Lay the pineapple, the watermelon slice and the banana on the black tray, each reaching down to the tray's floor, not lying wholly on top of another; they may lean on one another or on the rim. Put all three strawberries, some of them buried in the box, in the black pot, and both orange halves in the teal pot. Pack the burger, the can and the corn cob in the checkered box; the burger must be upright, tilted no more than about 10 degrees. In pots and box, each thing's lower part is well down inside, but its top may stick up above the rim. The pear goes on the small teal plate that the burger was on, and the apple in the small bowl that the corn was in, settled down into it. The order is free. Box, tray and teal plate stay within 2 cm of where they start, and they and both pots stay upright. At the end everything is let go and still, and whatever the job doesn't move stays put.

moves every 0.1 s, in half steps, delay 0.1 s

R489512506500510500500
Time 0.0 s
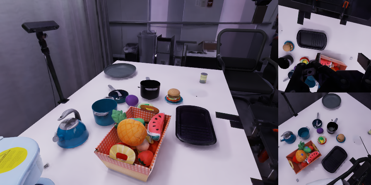C529 R566516345504600507492508401088e682443325

R476524509498520499500
R452548520499540497500
R430568530497556497500
R411584537498568495494
R401590537499574493494
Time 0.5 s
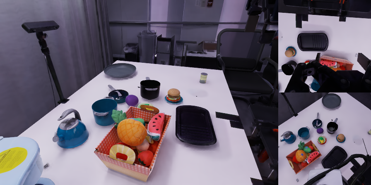C529 R561523347506600506473508404088e675441326

R394590537497576492492
R391586535497578492500
R388584536500578491495
R388584536500578491500
R388584536502578490495
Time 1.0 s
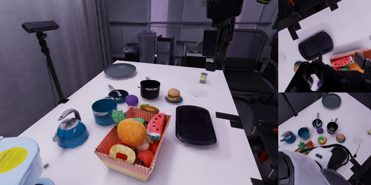C529 R546540354513599502432510427077e650438332

R388586540505578489500
R387586542507576488495
R387588544507576488500
R387588544510576487495
R388588547510576487500
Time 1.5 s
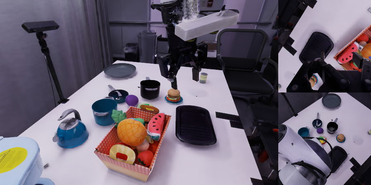C529 R530557360520598496407518468070e626444342

R391586548511574485495
R397584546511572485500
R407576542512564483500
R416568537510558483500
R433548527509544484500
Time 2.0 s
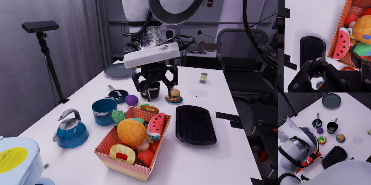C529 R513574367524597492404525513065e605458351

R449530521507532488500
R467512511506520492500
R482498507502512495500
R489490504502506496500
R496488505
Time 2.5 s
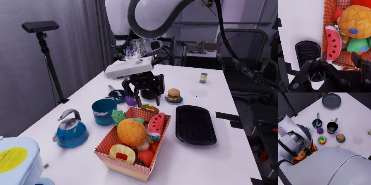C529 R506580369526596491408528529065e596467353

R498490504
R500492504
R499494502
hold
hold
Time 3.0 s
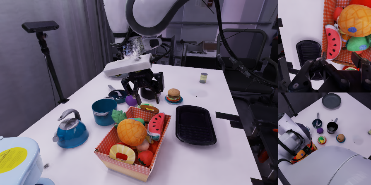C529 R506579370527596491409529530065e596467353

hold
hold
hold
hold
hold
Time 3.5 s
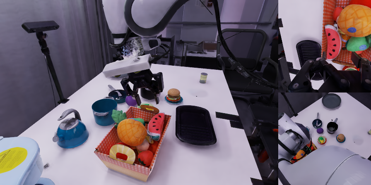C529 R505579370528596491409529530065e595468353

hold
R504514500
R507528499
R514556498
R519582497
R521592496
R522592494
R520574494
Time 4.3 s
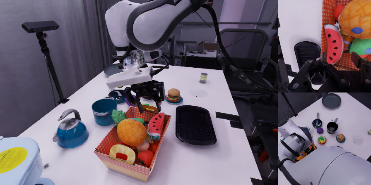C529 R508589370530595490410531531065e593471354

R516556494
R513544495
R513538495
R513538495
R513540495
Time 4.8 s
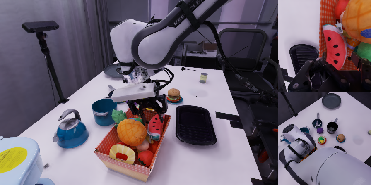C529 R511599369530595490410532531065e591473354

R513538495
R511536496
R508528497
R505524498
R503518497
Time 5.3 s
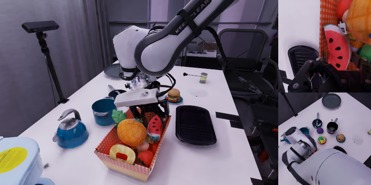C529 R512603369530595490410532531065e591474354

R501516498
R501514498
R501512498
R501508498500500504460
R501502498501500503460
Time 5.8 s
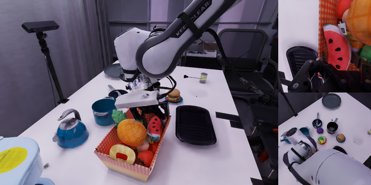C529 R512605369529595490410531531063e591474354

R501498498501500503460
R500498500501500503460
R500498500499500502460
R500498500500500500460
hold
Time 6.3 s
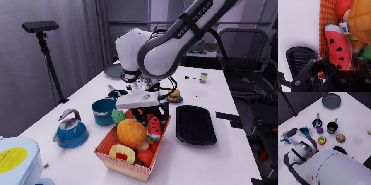C529 R513605368528595491410530531053e591473354

hold
R498482499
R499466497
R499440493
R501418492
R506388487500498500490
R513368486499496497490
R529368493497474501490
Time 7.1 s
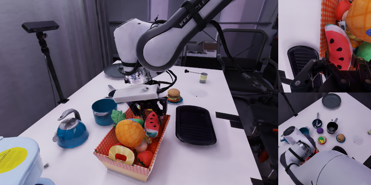C529 R510597368526596491409527531053e594470353

R545378502496452505490
R572414516498434505490
R596444529500426504490
R607476540502422505490
R607496545502422505490
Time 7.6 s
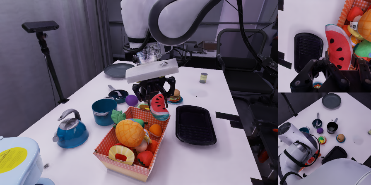C529 R516582370523597498403523501053e603459350

R605508544502420505490
R601514543504420506490
R599516539505418504490
R595516537505418502490
R591516536507418499490
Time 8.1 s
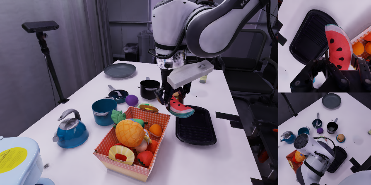C529 R532588378518598508413519455053e613452350

R589518537510418498490
R582524538510418498490
R579528539511420496490
R571538538510420493490
R563546536512420492490
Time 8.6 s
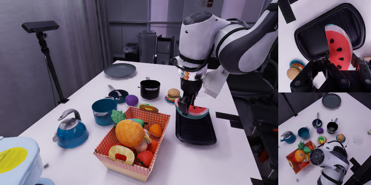C529 R547597384511597520444523420053e618449350

R541550527510432491490
R522556519508446492490
R505552513505466493490
R495546511504478495490
R490540513505488498490
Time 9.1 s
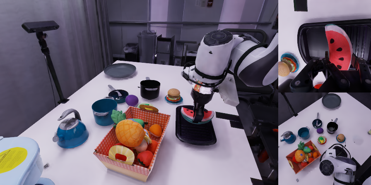C529 R556607386507596526475527407053e615451353

R485536515506492501490
R481530518506496501490
R479526519506496501490
R479516519506498501490
R478508521506498501490
